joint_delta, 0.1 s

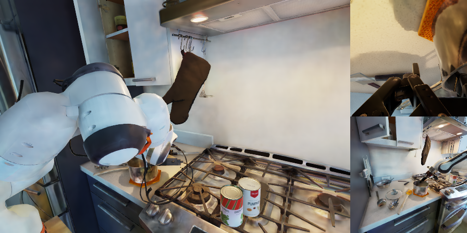R joints -69 57 61 -129 -45 172 -25, 610 83 97, 38 53 -76, -70 70 14, 41. Camera -4 -560 562, 75 61 -25, 61 -78 -8

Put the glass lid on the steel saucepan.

R486464537504521428518499
